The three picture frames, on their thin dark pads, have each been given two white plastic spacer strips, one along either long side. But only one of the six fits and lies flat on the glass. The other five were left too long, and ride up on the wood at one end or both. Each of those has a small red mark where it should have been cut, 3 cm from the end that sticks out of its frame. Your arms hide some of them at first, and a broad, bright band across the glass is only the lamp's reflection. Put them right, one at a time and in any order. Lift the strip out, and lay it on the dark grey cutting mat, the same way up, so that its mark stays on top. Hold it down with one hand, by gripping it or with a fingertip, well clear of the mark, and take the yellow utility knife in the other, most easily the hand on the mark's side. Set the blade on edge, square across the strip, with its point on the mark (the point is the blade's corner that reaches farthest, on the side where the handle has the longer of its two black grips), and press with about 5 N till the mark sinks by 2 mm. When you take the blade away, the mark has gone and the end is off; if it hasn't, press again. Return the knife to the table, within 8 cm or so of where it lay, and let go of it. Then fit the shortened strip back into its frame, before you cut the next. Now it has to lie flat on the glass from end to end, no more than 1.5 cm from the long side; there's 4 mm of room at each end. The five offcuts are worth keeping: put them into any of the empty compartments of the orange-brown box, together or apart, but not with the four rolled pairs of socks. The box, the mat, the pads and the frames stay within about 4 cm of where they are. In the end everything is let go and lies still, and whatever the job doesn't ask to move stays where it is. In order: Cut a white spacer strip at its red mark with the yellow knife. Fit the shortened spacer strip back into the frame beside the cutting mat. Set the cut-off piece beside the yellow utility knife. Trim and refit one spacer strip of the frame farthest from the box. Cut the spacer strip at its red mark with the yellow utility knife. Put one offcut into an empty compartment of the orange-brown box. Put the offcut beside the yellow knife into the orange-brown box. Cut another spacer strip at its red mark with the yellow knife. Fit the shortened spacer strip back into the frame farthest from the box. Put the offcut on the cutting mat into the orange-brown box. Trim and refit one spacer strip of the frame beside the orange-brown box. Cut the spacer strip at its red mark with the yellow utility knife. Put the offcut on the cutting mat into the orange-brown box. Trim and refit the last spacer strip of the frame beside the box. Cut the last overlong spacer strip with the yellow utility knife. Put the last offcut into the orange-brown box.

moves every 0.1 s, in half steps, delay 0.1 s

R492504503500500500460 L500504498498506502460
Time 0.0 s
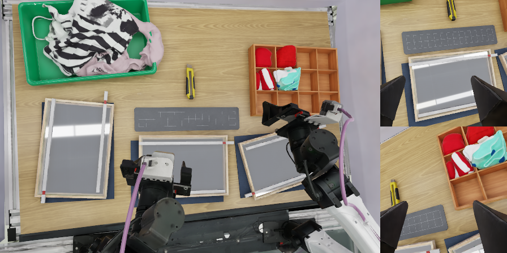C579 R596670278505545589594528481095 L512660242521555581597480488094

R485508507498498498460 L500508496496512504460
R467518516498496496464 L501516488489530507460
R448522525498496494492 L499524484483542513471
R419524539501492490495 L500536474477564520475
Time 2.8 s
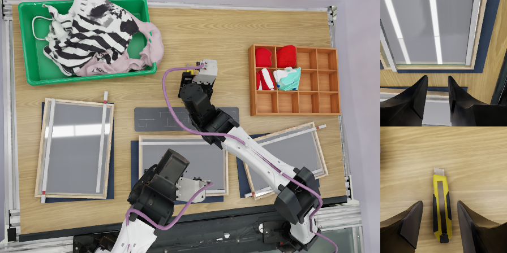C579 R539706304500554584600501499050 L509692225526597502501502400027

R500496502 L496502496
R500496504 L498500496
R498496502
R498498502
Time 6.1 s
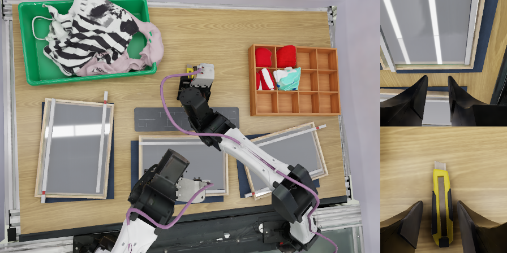C579 R538711304498552585600500502050 L509692225526597501501501400027

R500504498
R500504498
R502504498
R502504498
R502504498
R502504498
R502502498
R502504498
R502502498
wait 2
R502502498
R502504498
R502502498500500500460
R502502498500500500460
R500502498500500500462
R500502498498500500474
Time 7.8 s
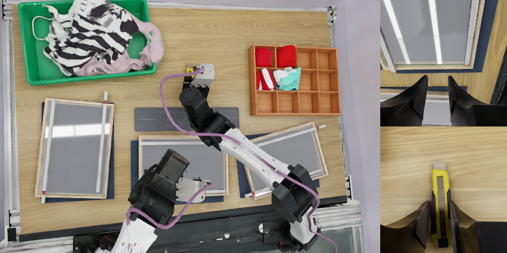C579 R539711304498552585600500502028 L509692225526597501501501400027

R500502498498500500474
R500502498498500500474
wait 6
R500496498
R500488500
R502472498 L503502508
R502458498498502504490 L509502515
R511440493491506509490 L520504531
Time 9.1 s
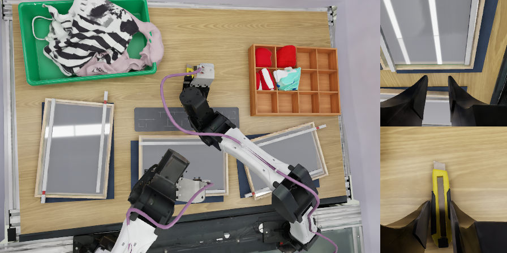C579 R539711304498553585600500502028 L509692225525597501501501400027

R519420487483508517490 L531508544
R533408482472516530490 L544512565
R539398481465524542490 L555514582500498500500
R553394484456538553490 L564516593
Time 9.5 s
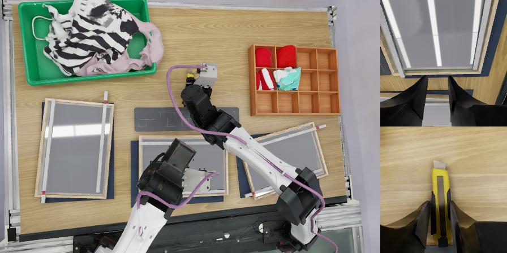C579 R540711298496566575600505501028 L514693231524597499501499400027

R559390486452548561490 L566518597
R555390484449558565490 L557524582
R552394477447562567490 L547528569
R544400473445564564490 L533530548
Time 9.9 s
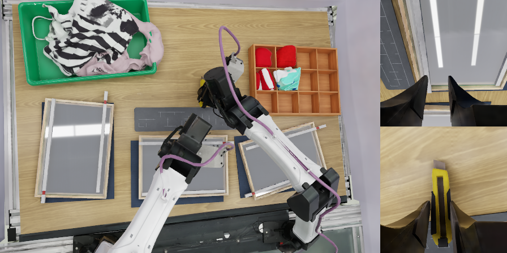C579 R551706294493585551593524473028 L523697245524597499502499400027

R540404471446566560490 L526530536
R536404474448568557490 L515526521
R534408476448570553490 L509520515
R534416476446570550490 L505512510
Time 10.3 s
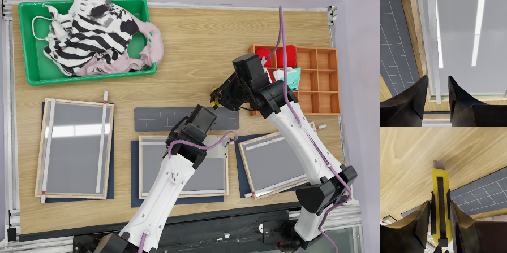C579 R559700288483596524570529435028 L526701250524597499502498400027

R534422478445572546490 L504508506
R537424481445572544490 L502508504
R537424481445572540490 L500510502
R540426479449568537490 L500510502
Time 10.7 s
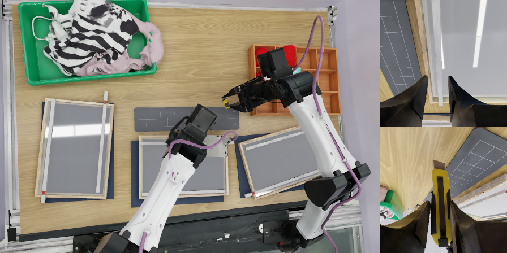C579 R566696283469595500536512408028 L527701251525597500502500400027

R540426475452564535490 L500508500
R538428473462552529490 L498508498
R534424478472544524490 L496506498
R523428488489528517490 L496506496
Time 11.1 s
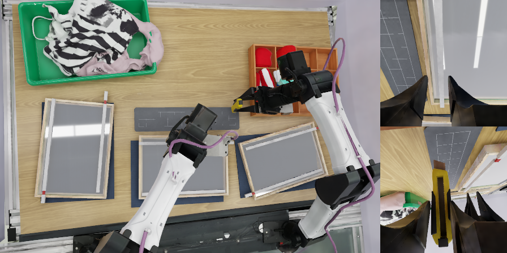C579 R573692279454587485505486401028 L528701251525597501502500400027

R517436491497518512490 L496506496
R508448497505508508490 L496504496
R504456500510504505490 L496504496
R504460504512502503490 L496504496
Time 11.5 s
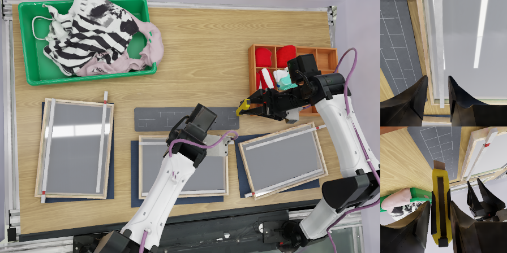C579 R575689276448584482496477403028 L528702251525597501502500400027

R504460506514502503490 L496502496
R504460506514500503490 L496502498
R504460506514500503490
R503462508514500503490
